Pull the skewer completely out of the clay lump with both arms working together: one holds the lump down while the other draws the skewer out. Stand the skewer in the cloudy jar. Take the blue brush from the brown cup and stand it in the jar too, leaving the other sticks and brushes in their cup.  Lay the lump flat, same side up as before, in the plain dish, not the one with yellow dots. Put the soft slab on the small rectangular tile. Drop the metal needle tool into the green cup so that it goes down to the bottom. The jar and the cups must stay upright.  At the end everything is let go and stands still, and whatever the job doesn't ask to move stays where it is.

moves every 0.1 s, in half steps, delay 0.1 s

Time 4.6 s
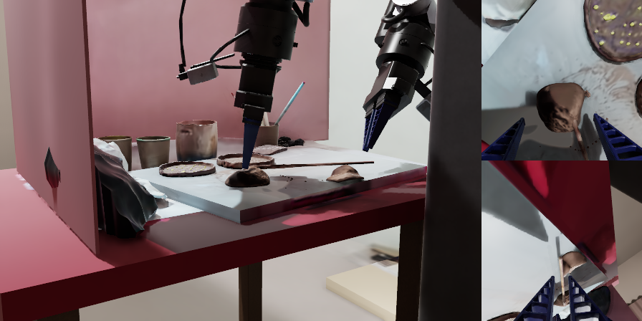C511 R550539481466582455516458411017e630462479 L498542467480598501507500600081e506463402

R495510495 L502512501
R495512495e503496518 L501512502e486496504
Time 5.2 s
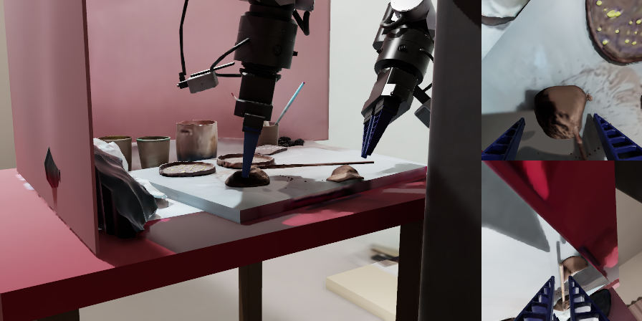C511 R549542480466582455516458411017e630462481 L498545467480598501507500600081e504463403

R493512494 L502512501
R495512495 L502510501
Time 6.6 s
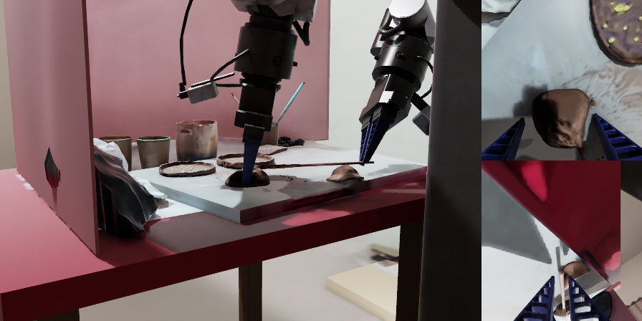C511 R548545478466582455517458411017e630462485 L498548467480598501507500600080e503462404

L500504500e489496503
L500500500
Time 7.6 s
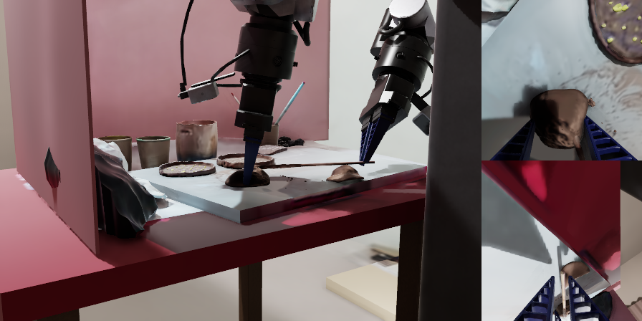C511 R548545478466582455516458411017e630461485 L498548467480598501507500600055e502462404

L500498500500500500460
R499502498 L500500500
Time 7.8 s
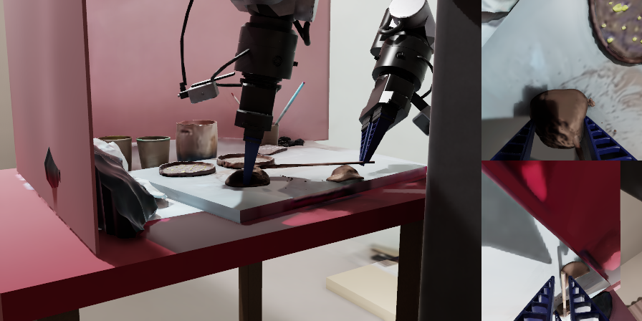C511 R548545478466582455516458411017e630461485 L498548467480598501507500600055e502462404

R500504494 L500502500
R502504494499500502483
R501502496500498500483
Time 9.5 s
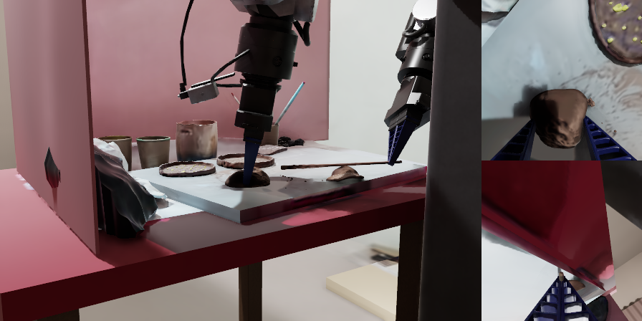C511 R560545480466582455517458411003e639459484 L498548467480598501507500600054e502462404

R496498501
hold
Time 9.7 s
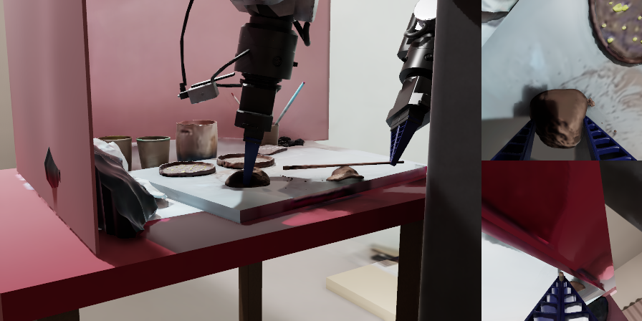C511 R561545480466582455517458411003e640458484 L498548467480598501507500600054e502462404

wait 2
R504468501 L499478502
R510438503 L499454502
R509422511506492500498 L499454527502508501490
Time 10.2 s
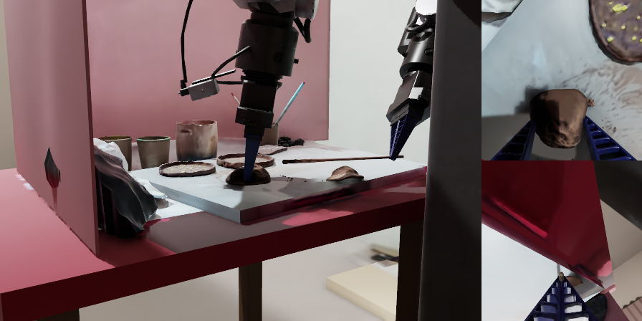C511 R561541480465582455516458411003e641457484 L498546467480598501507501600054e501462404

R503418520514484502498 L497464547502516501490
R490428537540460505498 L499480570502524499490
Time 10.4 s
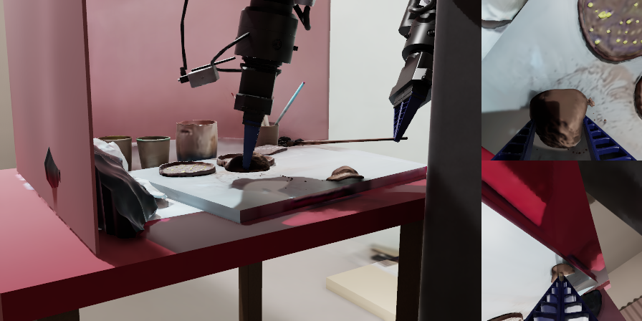C511 R562533481467583456519460410003e644456486 L498542469479598502511500599054e500461406

R480438548561440505498 L498494580500528500490
R467438549567432506498 L498498587500530500490
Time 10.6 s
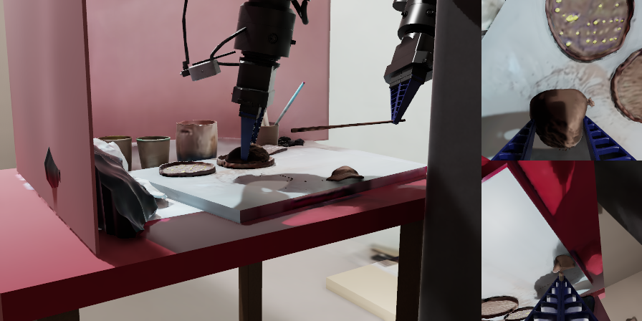C511 R562529485471588462529470409003e646454488 L498540475480598504517500598054e499460410

R467442551567432506498e462498552 L498498587500530500490
R466442553567430506498e462496547 L494498586502530501490
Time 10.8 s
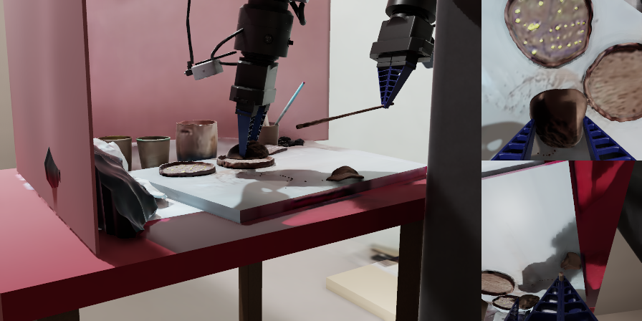C511 R559522490477595478551493414003e643454495 L499540483481598506528500596054e499459418

R466442553565432506498 L497498584502530501490
R466442553567432505498 L496500580499528502490
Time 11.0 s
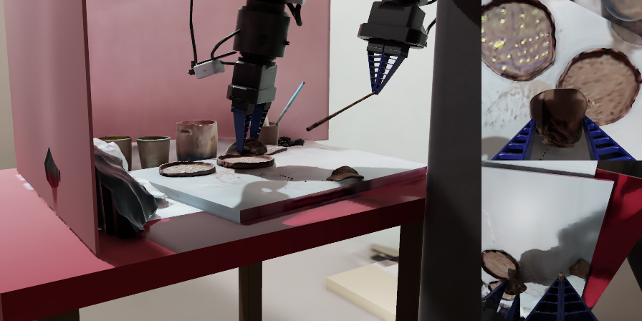C511 R555515498478597501575518436003e638453501 L498540494482598509542499591053e499456427

R467442551567432505498 L498500580499528502490e506458581
R467442549565432504498 L495512553500518500490e504466559
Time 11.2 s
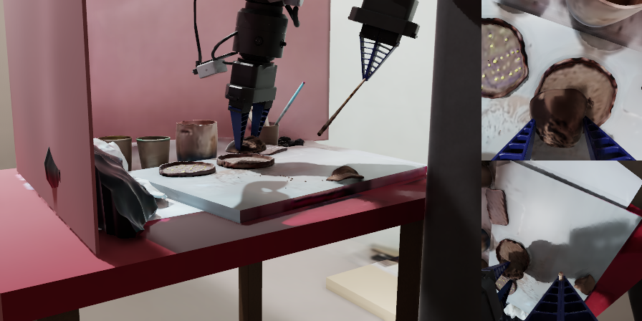C511 R552510504474595519587532462003e635451506 L499540503483598511551499586053e500453434

R469444551565432504498 L491524524499508502490
R469444551567432505498 L495520503
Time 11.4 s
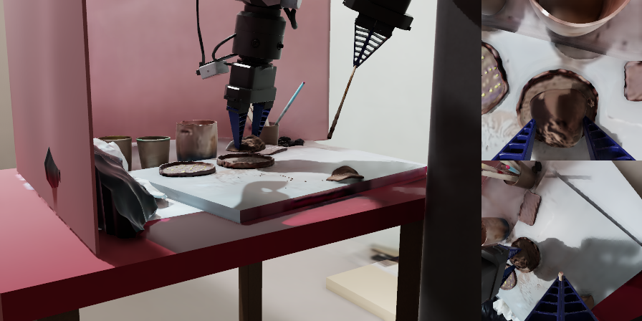C511 R548504510465588534592539493003e633448512 L498542508483598512556499583053e500450440

R469444549567432505498 L501504502
R470446548565434504498e539450532
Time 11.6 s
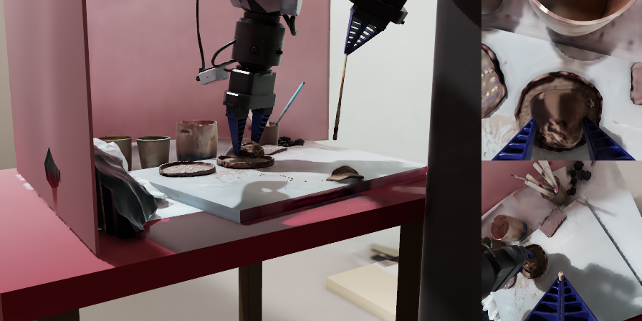C511 R545497516454577545589538526003e635444516 L498544508483598511556500583053e502449441

R470446548565434504498e548440528
R474450547563436503498 Le486488506
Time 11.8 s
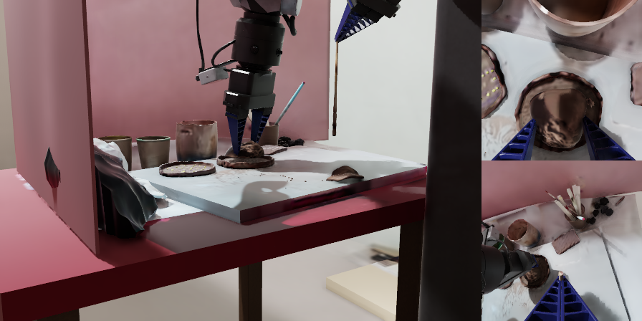C511 R541491521441564549578530555003e638438520 L498544508483598511556500583053e501449441

R476452549562438503498 Le484488506
R483466539548454501498 L491498502
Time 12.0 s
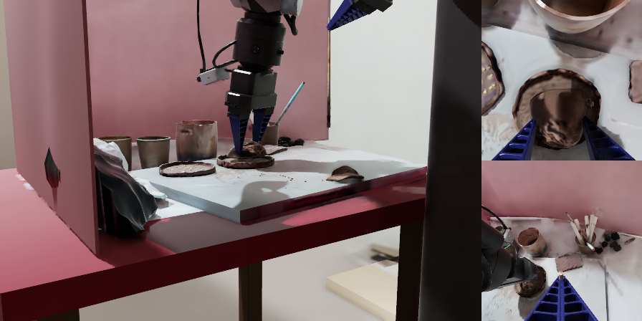C511 R537485525428551547562516577003e643431523 L498544508484598511556500583053e500449442

R490480526531470501498
R497492512515486500498
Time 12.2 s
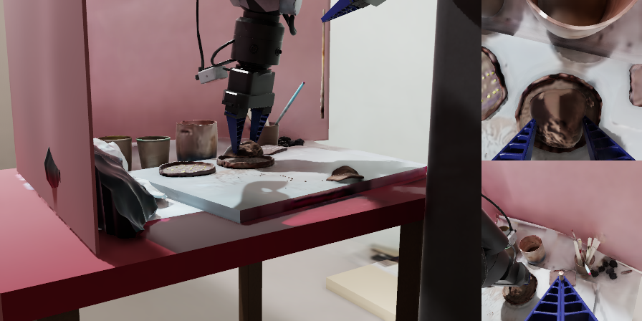C511 R536482529421544543549504587003e646425525 L497543508483598512556500583053e500448442

R502498509
hold
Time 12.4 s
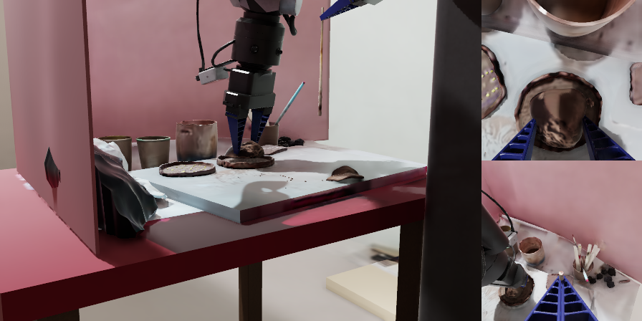C511 R535481530419542541546500589003e647423525 L498544508483598512556500583052e500448442

hold
hold
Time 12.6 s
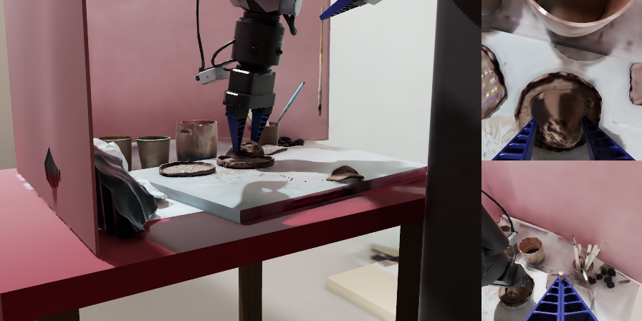C511 R535481530419542541546500589003e647423525 L498544508483598512556500583052e500448442

hold
L501510496
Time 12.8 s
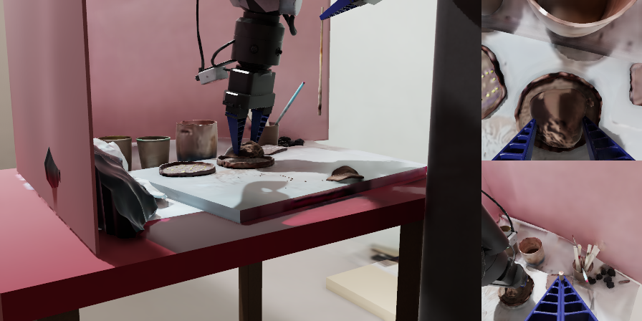C511 R535481530419542542546500589003e647423525 L498544508483598512556500583052e500448442

L502520492
L503522490
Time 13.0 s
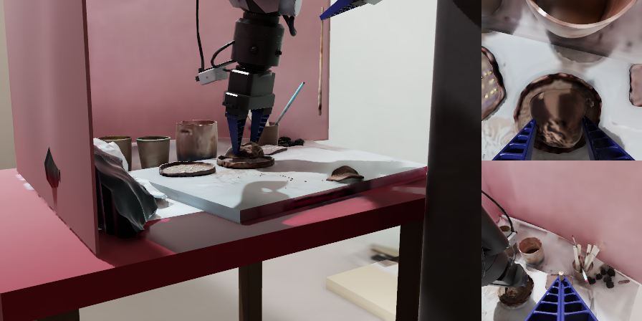C511 R535481530420542542546500589002e647423525 L498544508483598512556499583052e500448442

L502518494
L501510498
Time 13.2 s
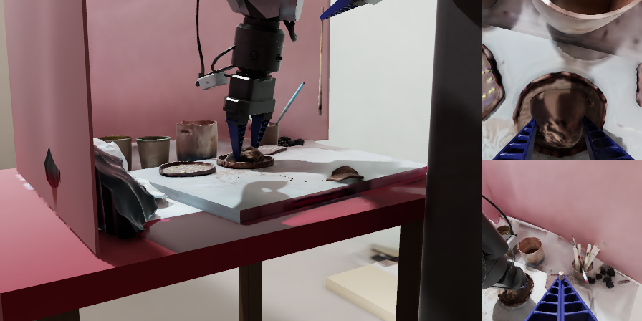C511 R535481530420542542546500589002e647423525 L498546507483598512556499583052e501448442

L501504498
L501502498500500500517
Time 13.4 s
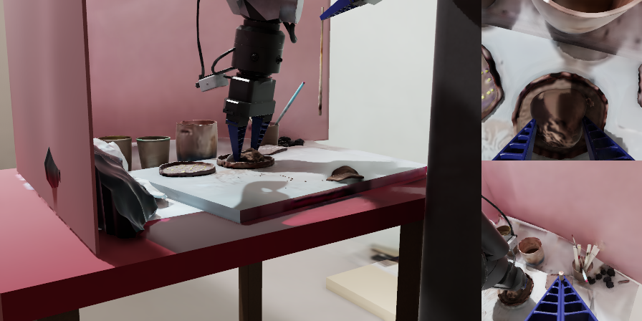C511 R535481530420542542546500589002e647423525 L498547507483598512556500583052e501448442

L501502498500500500517
L501502498500500500514
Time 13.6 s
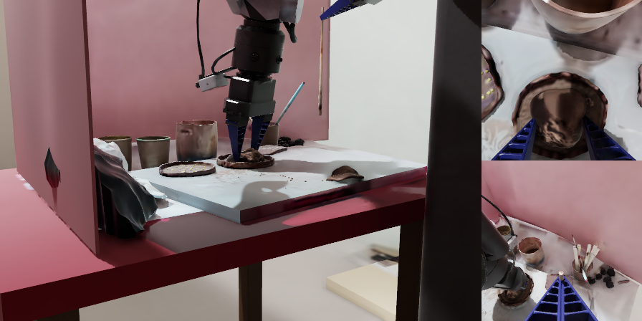C511 R535481530420542542546500589002e647423525 L498547507483598512556499583059e501448442

hold
hold
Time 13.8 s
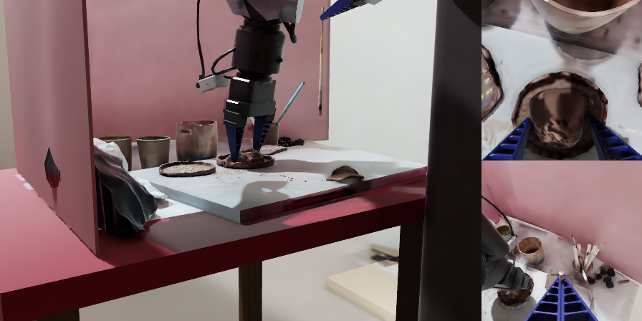C511 R536481530420542542546500589002e647423525 L498547507483598512556499583067e501449442

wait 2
L500472500
L500442500
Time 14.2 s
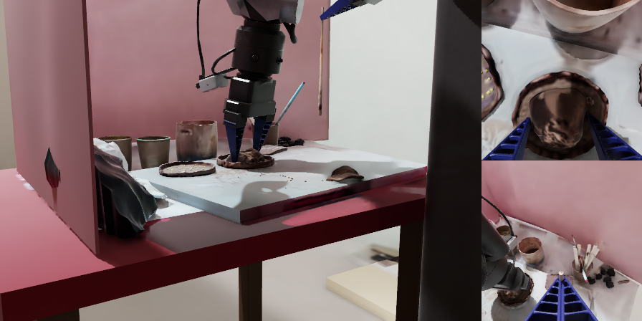C511 R536481530420542542546500589002e647423525 L498546507483598511556500583067e500448442

R473500501 L479438488501498502493e443486473
R447500504 L458448471503494505493e438486462
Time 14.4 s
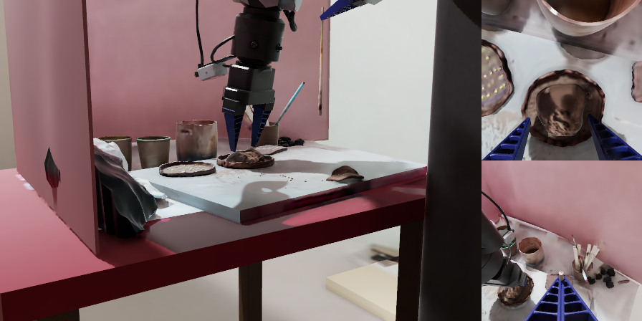C511 R535482530420543542546500589002e646423526 L497540506483598511555500583066e496448439

R407496505496500499498 L419472442501492511480
R383494508 L406492430502490513483
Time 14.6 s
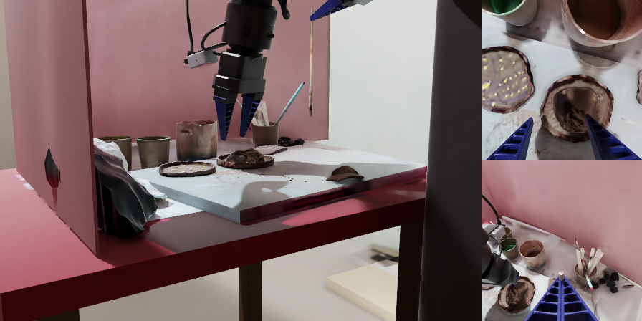C511 R528482530420544541546500589002e640427527 L491536502480597512553501585058e490447435

R366486510498500501498 L391502417500486515475
R370492511 L396500420502488513483
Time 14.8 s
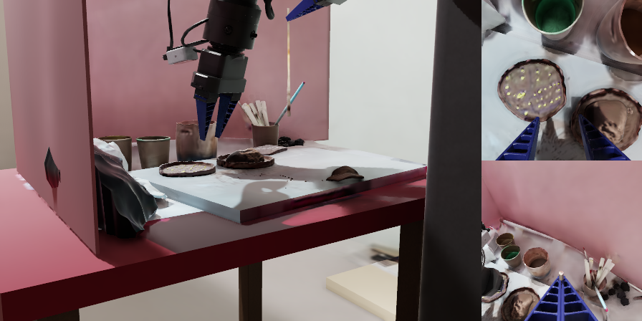C511 R519482531420544541546501589002e631430529 L482535496475596511550503587047e485446429

R370492513498502501498e386530492 L395502424502488513476e472500423
R372494511496502499498e388524483 L396506427502486513483e482502431
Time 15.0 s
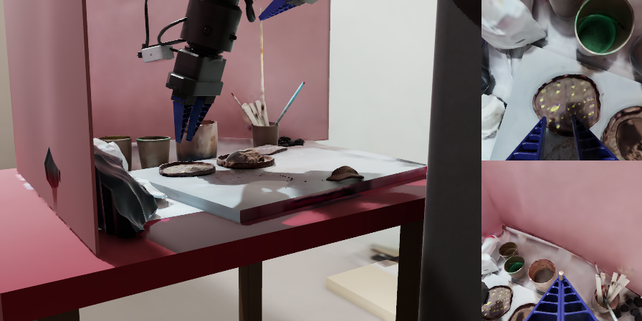C511 R503481532420545540546501589002e616433529 L468536486468594510545505589028e480446420

R372494511 L416522453502490507489
R370492513496502499498 L429536473
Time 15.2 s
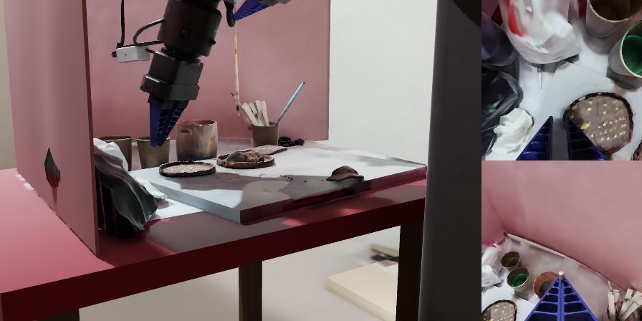C511 R490481532421546540546502589002e604436528 L458537479464593510541506591016e478446414

R399510513494502498498 L446540491
R425522514494502498498 L455540498
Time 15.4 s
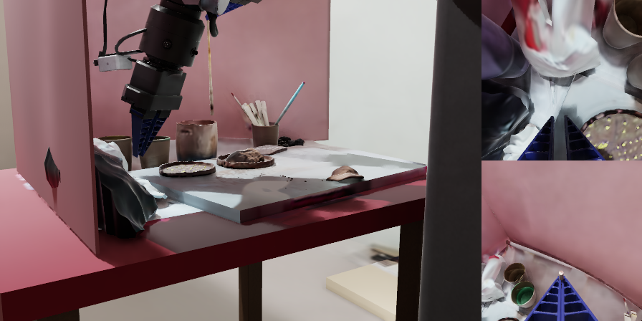C511 R477481533421547539546504588002e593435525 L452541477464593510540506591014e478446413

R463560514491502495498 L478522504
R485578510489502495498 L492506500
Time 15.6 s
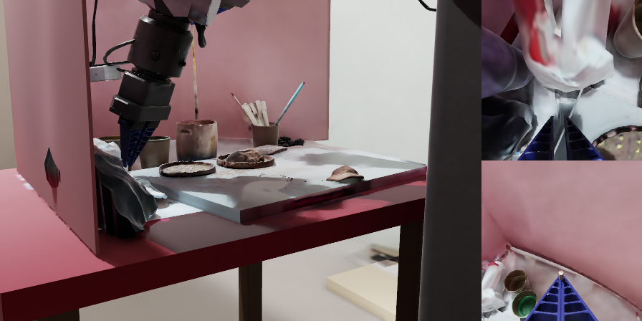C511 R471484534422549539547505588002e588435523 L448544477463593510540506591014e479446415

R501596513488504492498e488530468
R497594510488504492498e483530464
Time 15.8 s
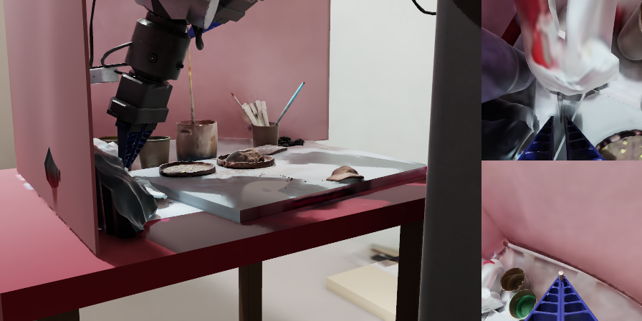C511 R469493536423552537547507588002e585437520 L448545477463593509540506591014e479446415

R499582510489504495498
R499568510491504495498
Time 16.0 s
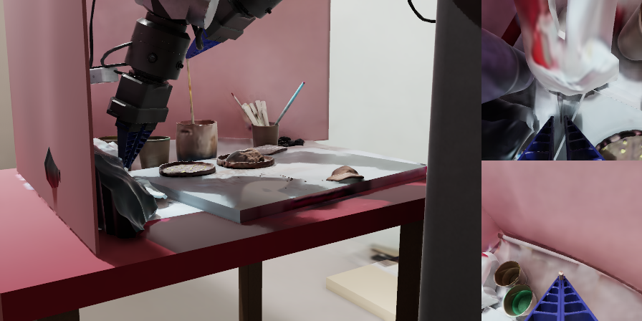C511 R469502536425555536548509587002e583440517 L448545477463593509540506591014e479446415

R501552504494502498498
R500538500
